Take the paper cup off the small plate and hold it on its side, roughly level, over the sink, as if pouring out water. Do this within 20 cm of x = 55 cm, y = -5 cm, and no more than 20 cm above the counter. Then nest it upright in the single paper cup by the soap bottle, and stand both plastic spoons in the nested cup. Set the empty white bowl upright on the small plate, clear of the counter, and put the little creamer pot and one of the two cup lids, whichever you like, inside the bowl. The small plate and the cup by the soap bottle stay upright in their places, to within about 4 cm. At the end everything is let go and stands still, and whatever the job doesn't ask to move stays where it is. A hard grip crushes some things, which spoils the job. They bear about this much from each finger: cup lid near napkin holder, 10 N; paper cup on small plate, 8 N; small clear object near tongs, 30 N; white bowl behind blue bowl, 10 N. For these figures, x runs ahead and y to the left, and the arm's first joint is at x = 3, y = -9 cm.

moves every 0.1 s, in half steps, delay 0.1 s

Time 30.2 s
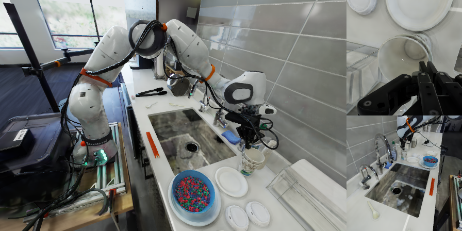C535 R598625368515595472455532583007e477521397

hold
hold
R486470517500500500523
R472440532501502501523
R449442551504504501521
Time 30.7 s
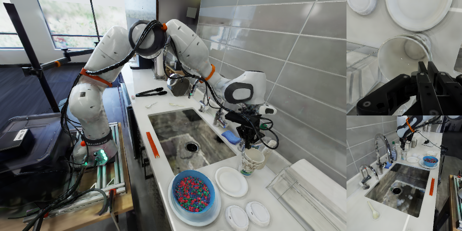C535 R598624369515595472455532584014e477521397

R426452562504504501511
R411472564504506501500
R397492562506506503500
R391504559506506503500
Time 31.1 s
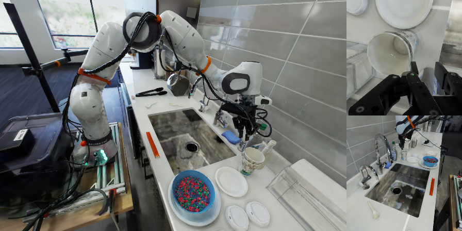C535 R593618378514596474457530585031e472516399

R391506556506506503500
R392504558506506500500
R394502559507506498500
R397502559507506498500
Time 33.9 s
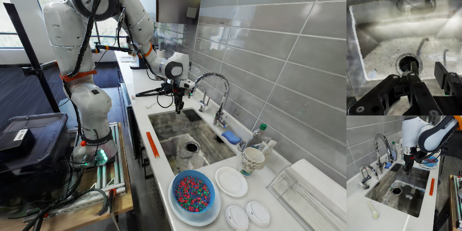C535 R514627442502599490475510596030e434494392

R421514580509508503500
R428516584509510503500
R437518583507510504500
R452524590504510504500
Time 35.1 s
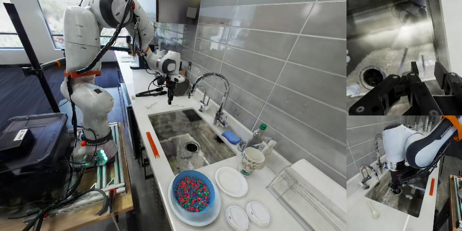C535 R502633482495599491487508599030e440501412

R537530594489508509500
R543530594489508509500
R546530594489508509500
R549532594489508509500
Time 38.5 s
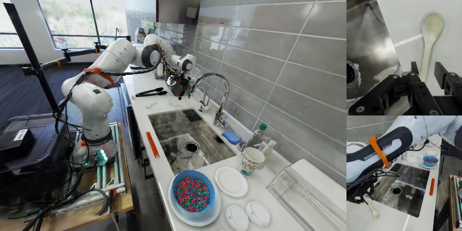C535 R522644518481597482498518598030e461544442

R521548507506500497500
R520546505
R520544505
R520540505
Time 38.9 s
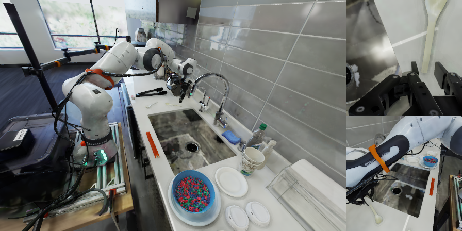C535 R525651518481597483499518598030e463548442

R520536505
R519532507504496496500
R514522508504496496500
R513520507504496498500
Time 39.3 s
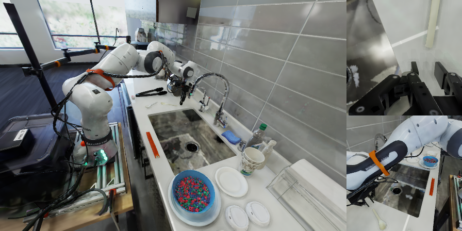C535 R526656517481597483500518598030e464551443

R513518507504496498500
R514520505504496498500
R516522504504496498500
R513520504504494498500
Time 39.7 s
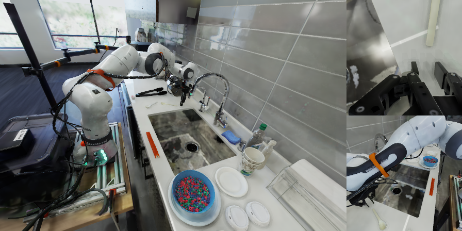C535 R527657517481597483500518598030e465552443

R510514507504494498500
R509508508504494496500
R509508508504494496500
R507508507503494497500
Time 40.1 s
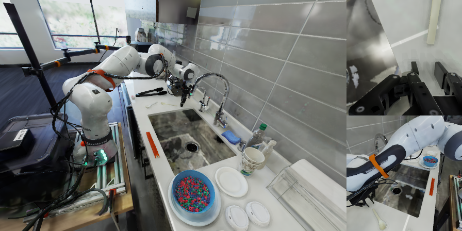C535 R527658517481597483501518598030e465554443

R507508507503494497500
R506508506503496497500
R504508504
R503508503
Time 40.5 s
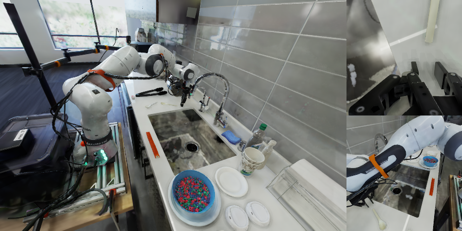C535 R528659518482597484499516599030e465554443

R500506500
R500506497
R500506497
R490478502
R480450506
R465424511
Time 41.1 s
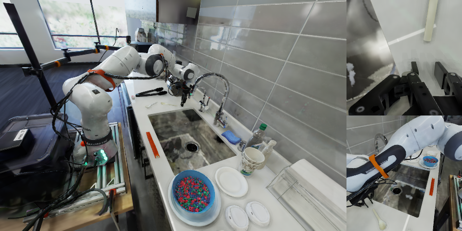C535 R528658518483597485499515599030e465553443

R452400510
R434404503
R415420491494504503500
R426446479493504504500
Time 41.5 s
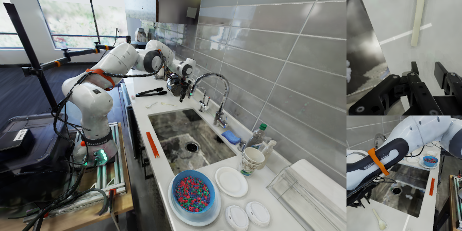C535 R525650524484598487497513599030e462549443

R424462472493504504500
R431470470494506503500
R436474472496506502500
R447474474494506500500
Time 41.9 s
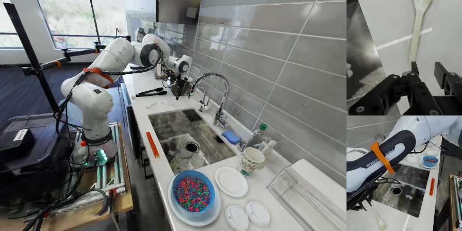C535 R516646524483597485496514599030e459542443

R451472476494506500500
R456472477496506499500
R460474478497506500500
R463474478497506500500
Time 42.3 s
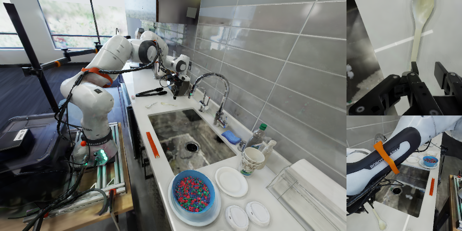C535 R511645524483597485496515599030e456538443

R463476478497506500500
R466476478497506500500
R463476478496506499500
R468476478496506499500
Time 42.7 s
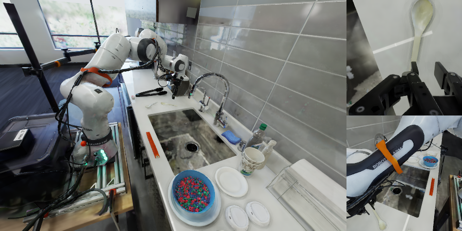C535 R508645524483597485496514599030e455536442

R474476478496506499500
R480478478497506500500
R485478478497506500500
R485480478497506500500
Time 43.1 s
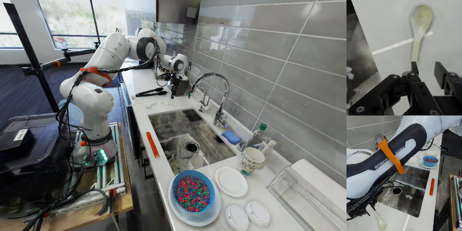C535 R506644524483597485496515599030e454535442

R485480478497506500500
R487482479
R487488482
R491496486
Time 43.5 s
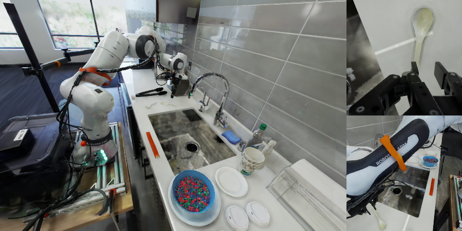C535 R505642523482597485498515599030e454532441

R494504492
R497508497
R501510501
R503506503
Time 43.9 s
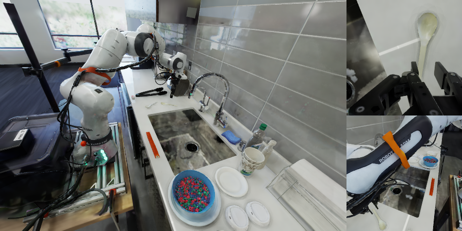C535 R504641521482597484499516599030e453530440

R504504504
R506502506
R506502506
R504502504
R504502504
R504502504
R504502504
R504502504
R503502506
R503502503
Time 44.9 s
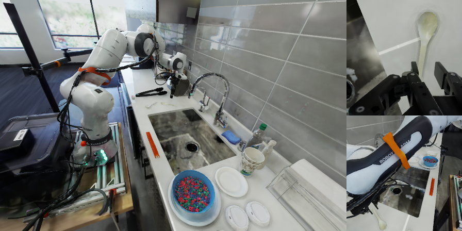C535 R504641521482597484498516599030e453530440

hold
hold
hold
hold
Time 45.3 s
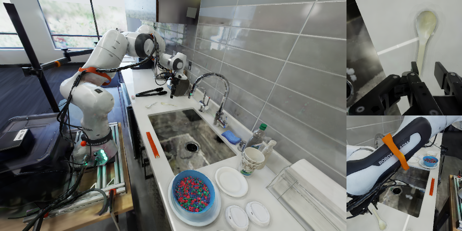C535 R505642522482597484498516599030e453531440

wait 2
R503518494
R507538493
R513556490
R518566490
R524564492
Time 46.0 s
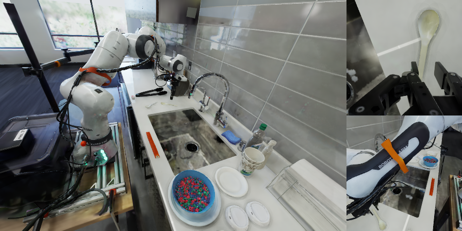C535 R505646521482597483498517599030e454533441

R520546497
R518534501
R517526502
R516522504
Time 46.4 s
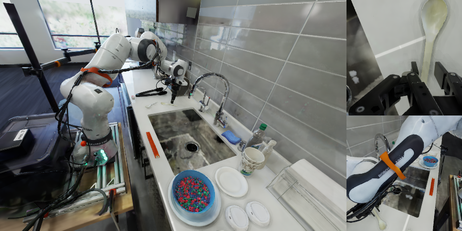C535 R506654519482597483500518598030e456537442

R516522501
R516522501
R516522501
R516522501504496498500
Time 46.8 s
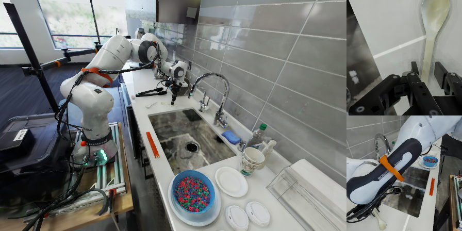C535 R507656519482597483500518598030e456538443

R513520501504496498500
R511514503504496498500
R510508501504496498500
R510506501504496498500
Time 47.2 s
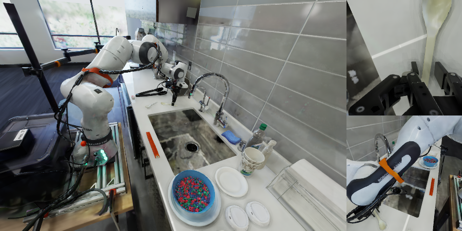C535 R508658519482597483500518598030e457540443

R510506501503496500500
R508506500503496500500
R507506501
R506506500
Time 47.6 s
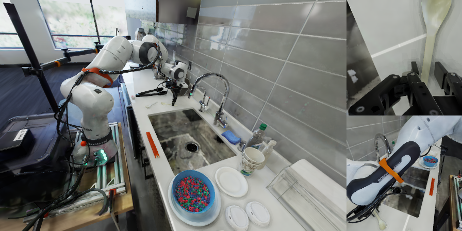C535 R509658519483597483500517599030e457540443

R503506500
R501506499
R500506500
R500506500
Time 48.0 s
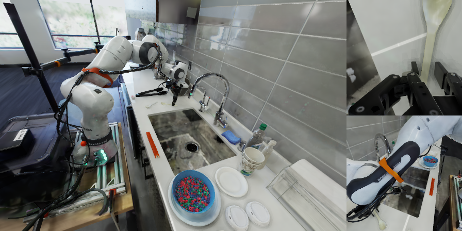C535 R509658519483597484498516599030e457540443

R500504500500500500470
R500504500500500500470
R499502499500500500473
R497500497499500501483
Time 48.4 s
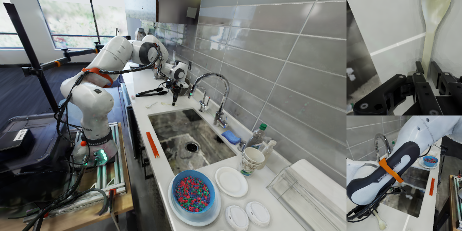C535 R510659520483597484499516599014e457540443

R496498496499500501491
R496498496499500501491
R496474496499500501491
R496450496
R496418496
R496384496
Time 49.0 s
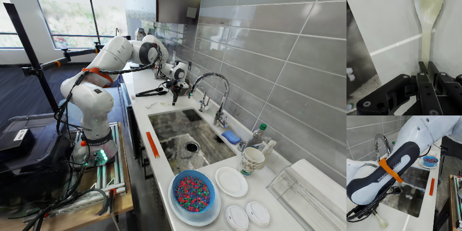C535 R510658520483597485499515599010e457539443

R491392492
R490412490
R488442486
R485464483
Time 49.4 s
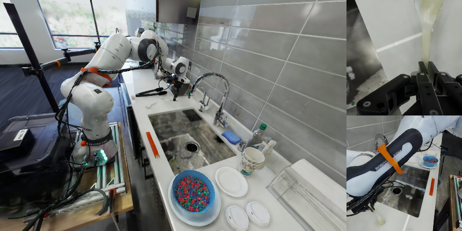C535 R511648521483598486499514599010e457536441

R485474483
R485476483
R488476486
R490476490
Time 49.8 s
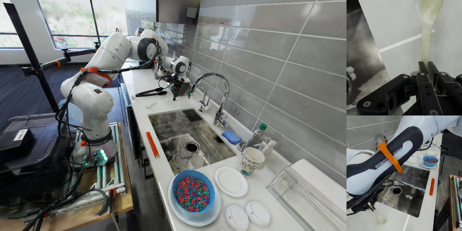C535 R511647520483597484498516599010e456535441

R491482492
R491490495
R494500497
R497506500
